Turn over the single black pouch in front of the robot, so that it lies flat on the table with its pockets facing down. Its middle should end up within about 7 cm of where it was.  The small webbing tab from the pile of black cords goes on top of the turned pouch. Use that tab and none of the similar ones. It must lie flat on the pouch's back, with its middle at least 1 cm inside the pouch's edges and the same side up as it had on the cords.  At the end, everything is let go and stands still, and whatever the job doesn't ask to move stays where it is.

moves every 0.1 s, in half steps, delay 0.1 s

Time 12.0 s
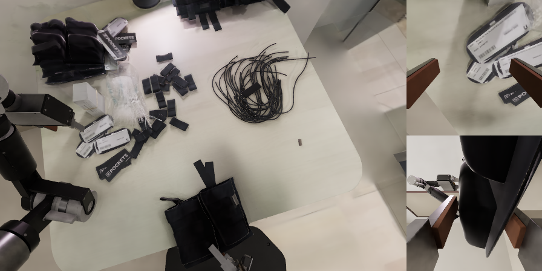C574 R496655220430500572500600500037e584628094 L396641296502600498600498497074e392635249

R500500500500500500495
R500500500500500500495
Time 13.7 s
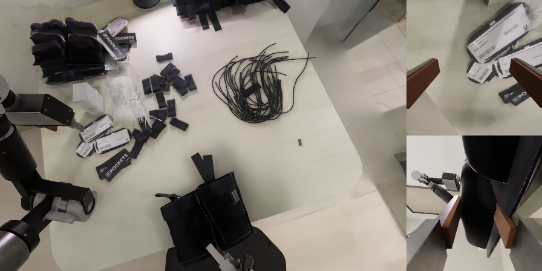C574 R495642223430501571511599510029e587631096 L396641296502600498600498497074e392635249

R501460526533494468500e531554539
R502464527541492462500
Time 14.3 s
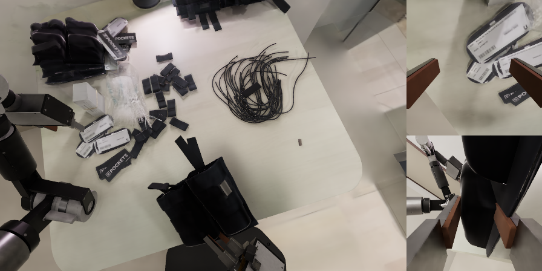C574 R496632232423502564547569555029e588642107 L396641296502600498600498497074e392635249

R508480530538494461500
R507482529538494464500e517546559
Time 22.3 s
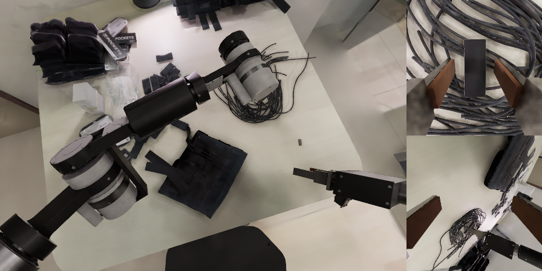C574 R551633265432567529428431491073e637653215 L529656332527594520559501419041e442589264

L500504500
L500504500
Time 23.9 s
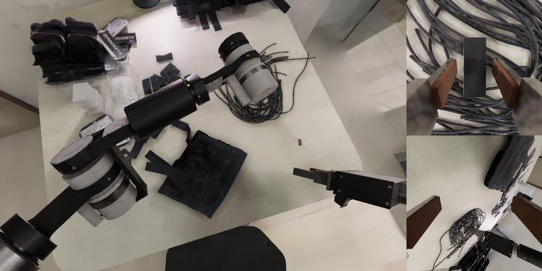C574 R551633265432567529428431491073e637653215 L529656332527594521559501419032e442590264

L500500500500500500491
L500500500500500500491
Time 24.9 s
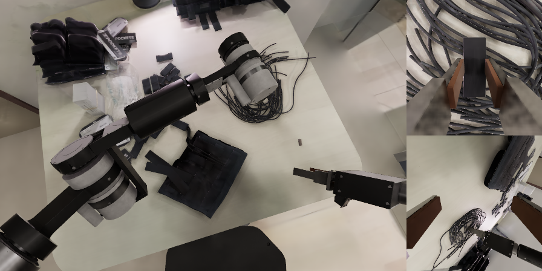C574 R551633265432567529428431491073e637653215 L529656332527594520559501419022e442590264

hold
L491474487
L483448475
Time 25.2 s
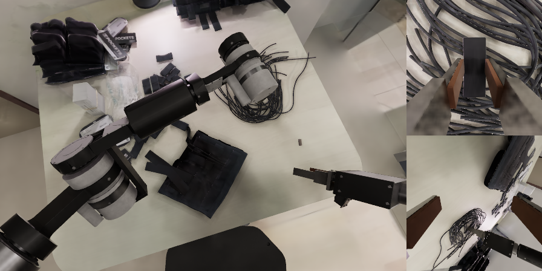C574 R551633265432567529428431491073e637653215 L528654330527594520559501419022e440590265

L477456464500516500500
L472468453500530500500e457552500
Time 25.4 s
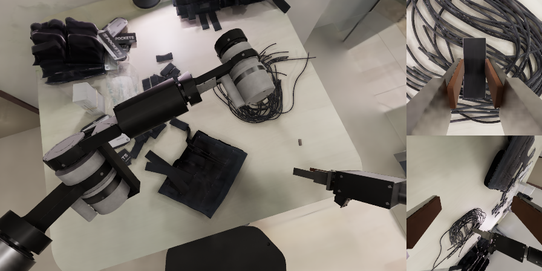C574 R551633265432567529428431491073e637653215 L526648326528594519554501416022e435593266

L466484442500542500500e454566495
L466496431500554497500
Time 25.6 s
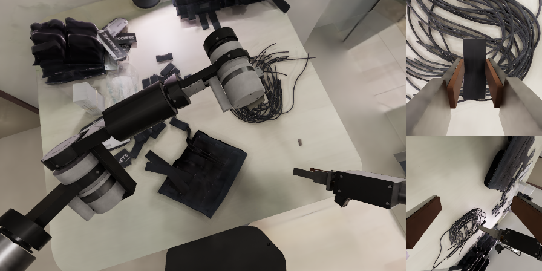C574 R551633265432567529428431491073e637653215 L522646320530594514539501408022e430598267

L459498432500556500500
L459498432500554500500
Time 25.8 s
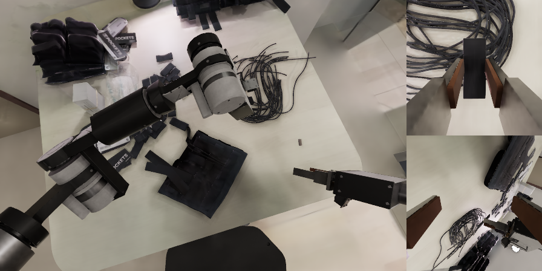C574 R551633265432567529428431491073e637653215 L518646312533594507518501402022e423602267

L461496431500554500500e462536493
L459496429500556500500e472534492
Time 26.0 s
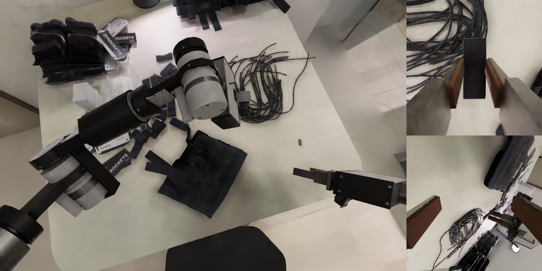C574 R551633265432567529428431491073e637653215 L513645304533594500496501400022e419605267

L462496429499556498500
L461496431500554500500
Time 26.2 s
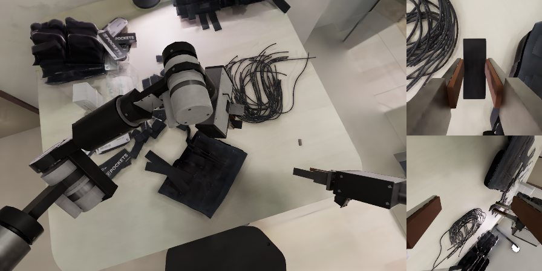C574 R551633265432567529428431491073e637653215 L509644296533594492474501403022e416607267

L461496431500554500500
L459496432500556500500e488522492
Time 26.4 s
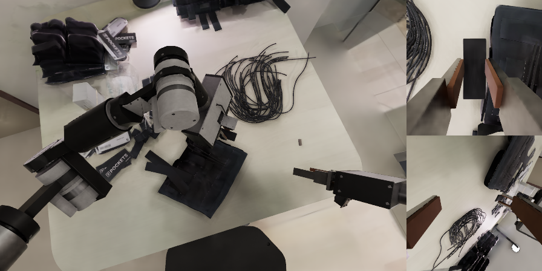C574 R551633265432567529428431491073e637653215 L505644288530594485454501411022e413609267

L461496431500556500500e495526488
L464496428499556498500
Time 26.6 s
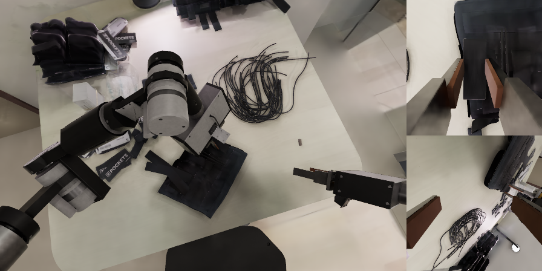C574 R551633265432567529428431491073e637653215 L500643280526594479435501424022e411610266

L461496431499556498500
L461496431500554500500
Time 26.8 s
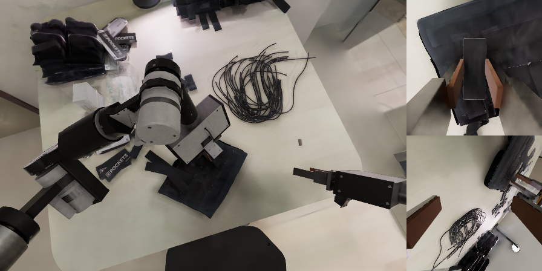C574 R551633265432567529428431491073e637653215 L496643272521594473420501440022e410611266

L473514454500536500500e508532482
L487532476500518500500e512544474
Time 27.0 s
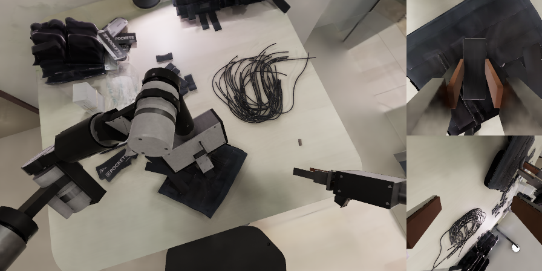C574 R551633265432567529428431491073e637653215 L492644267516594471412500453022e410614265

L498528486499508498500
L500522497
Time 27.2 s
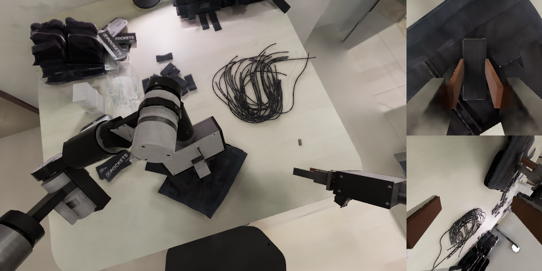C574 R551633265432567529428431491073e637653215 L492647265516594470410501456022e411617263

L498512501
Le508510493
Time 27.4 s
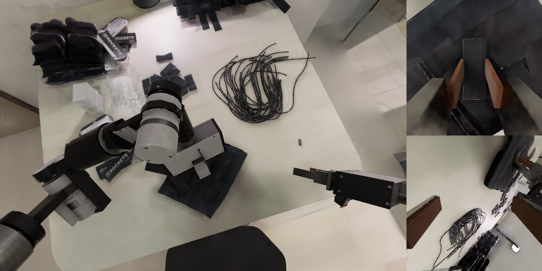C574 R551633265432567529428431491073e637653215 L492649265516594470410501456022e411618262

Le509510492
hold
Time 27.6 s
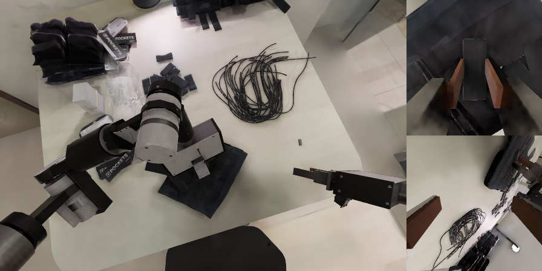C574 R551633265432567529428431491073e637653215 L492649265516594470410501456022e411619261

hold
hold
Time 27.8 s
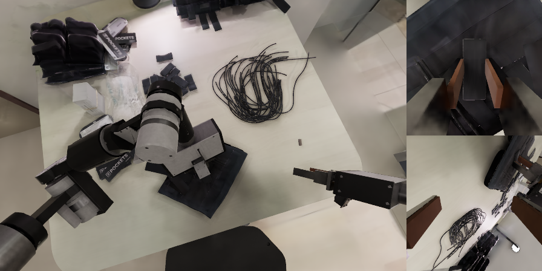C574 R551633265432567529428431491073e637653215 L492649265516594469410501456022e411619261

L502500499500500500515
L502500499500500500515
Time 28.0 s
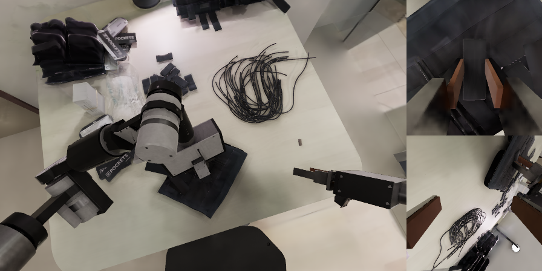C574 R551633265432567529428431491073e637653215 L492649265516594469410501456031e412619261

L500500500500500500505
hold
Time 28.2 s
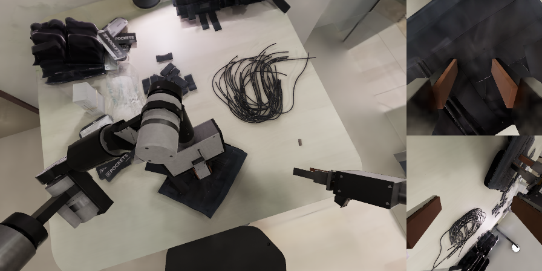C574 R551633265432567529428431491073e637653215 L492649265516594469410501456036e412619261

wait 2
L494470502
L490440506503502500500
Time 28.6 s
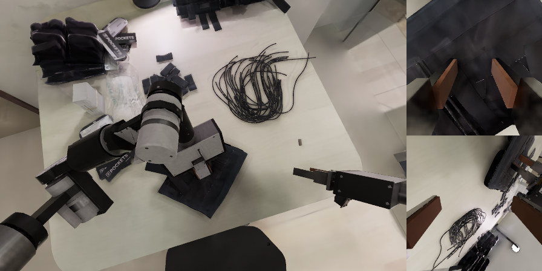C574 R551633265432567529428431491073e637653215 L491646265515594469410500456036e412618262

L473438521
L454442529
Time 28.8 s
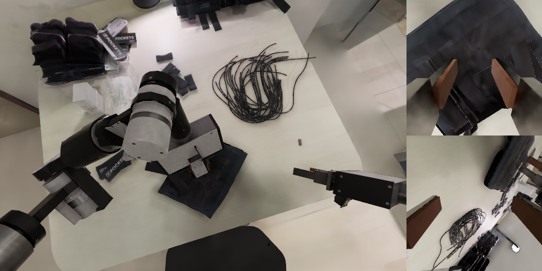C574 R551633265432567529428431491073e637653215 L488639267515594470410501457036e411614264

L441444538
L435444544
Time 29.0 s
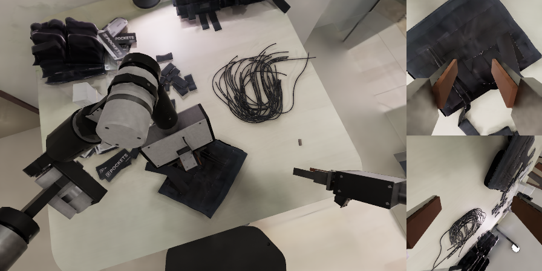C574 R551633265432567529428431491073e637653215 L482633271515594470410501457036e407610267

L463468524
L492494507
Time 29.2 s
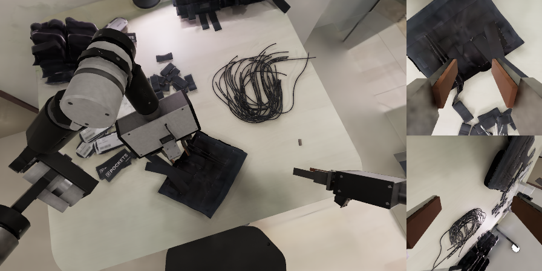C574 R551633265432567529428431491073e637653215 L477629274515594471410501457036e404608268

hold
hold
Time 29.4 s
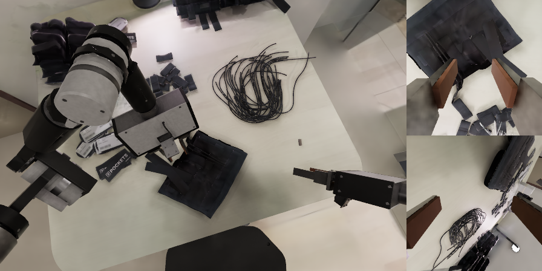C574 R551633265432567529428431491073e637653215 L477629274515594471410501457036e404608268

hold
hold
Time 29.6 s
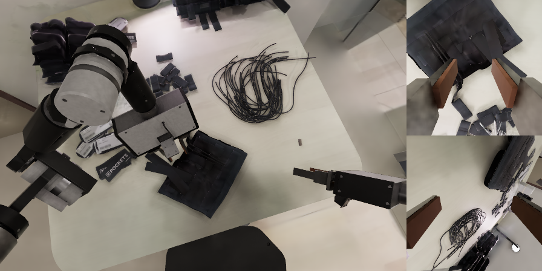C574 R551633265432567529428431491073e637653215 L477629274515594471410501457036e404608268

hold
hold
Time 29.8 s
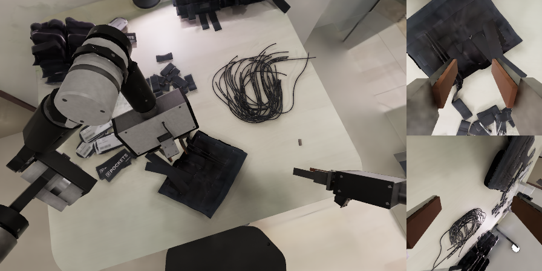C574 R551633265432567529428431491073e637653215 L477629274515594471410501457036e404608268

hold
hold
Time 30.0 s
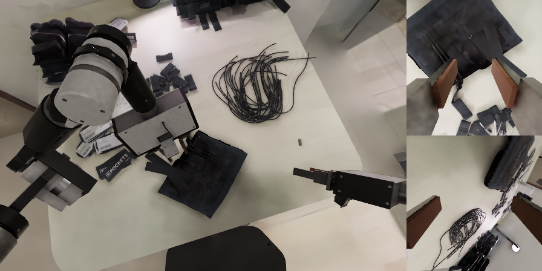C574 R551633265432567529428431491073e637653215 L477629274515594471410501457036e404608268

hold
hold
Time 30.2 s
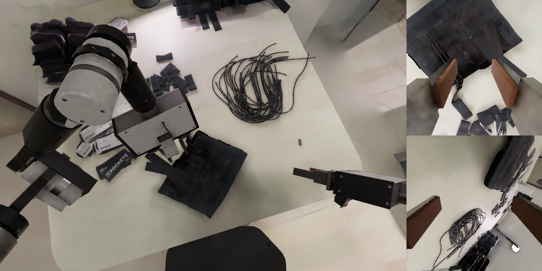C574 R551633265432567529428431491073e637653215 L477629274515594471410501457036e404608268

hold
hold
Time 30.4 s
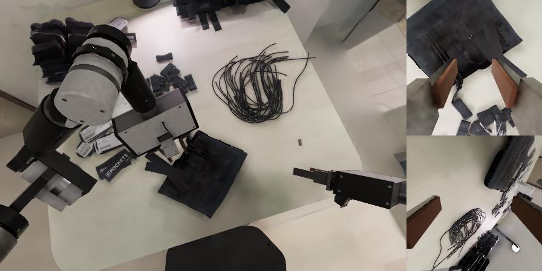C574 R551633265432567529428431491073e637653215 L477629274515594471410501457036e404608268

done
